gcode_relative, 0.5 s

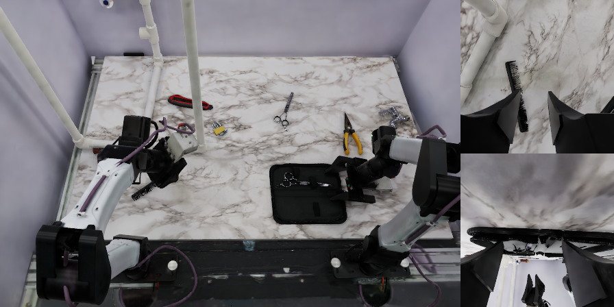R 230 -248 15, 2 39 -92, -100 -2 -3, 84. L 238 221 104, 36 -51 -78, -86 -51 -6, 39. Camera -193 82 942, 50 -2 -86, -2 -100 1

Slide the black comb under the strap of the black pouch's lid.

T1 G91 G1 X-0.2 Y0.1 Z0.0
T2 G91 G1 X-3.1 Y51.4 Z-6.7 A-0.9 B-0.4 C4.7 S40.5
